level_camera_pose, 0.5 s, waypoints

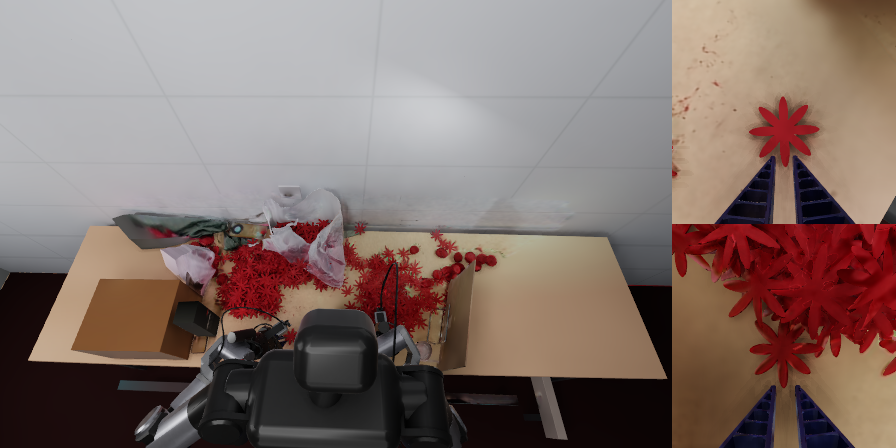R 146 1338 247, -3 96 26, 100 0 9, 18. L -228 1328 252, 45 84 31, 57 1 -83, 17. Camera 1359, -2 87 50, 100 2 0
R536834312497596526600500509018 L443832313545584531557501417017

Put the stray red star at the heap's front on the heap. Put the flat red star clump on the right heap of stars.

R536837312498597525600500508017 L443836313545584531557500418016
